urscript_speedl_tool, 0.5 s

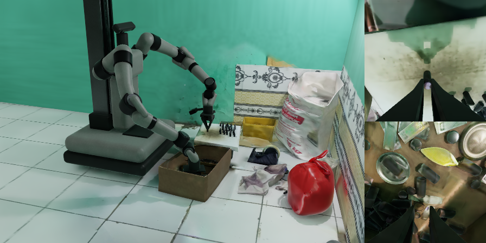R 56 881 1520, -1 100 -1, 100 1 7, 17. L 149 746 1945, 2 100 0, 34 -1 94, 9. Camera 918, 0 34 94, 100 0 0

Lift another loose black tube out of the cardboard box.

speedl(in_tool([0.000, 0.002, 0.021, 0.00, 0.00, -0.02]), a=5) # right
rq_move(207) # right
speedl(in_tool([0.000, 0.001, 0.007, 0.00, 0.00, 0.00]), a=5) # left
rq_move(241) # left
